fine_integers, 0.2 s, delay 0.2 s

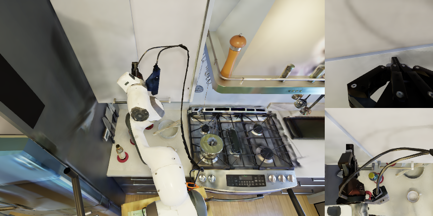R 605 75 819, 100 -1 -10, -10 12 -99, 0. Camera -122 61 1407, 59 -11 -80, -18 -98 0
60470,7460,81934,-11806,13484,-10840,0

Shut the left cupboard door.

59617,7881,82157,-11943,13378,-10933,0
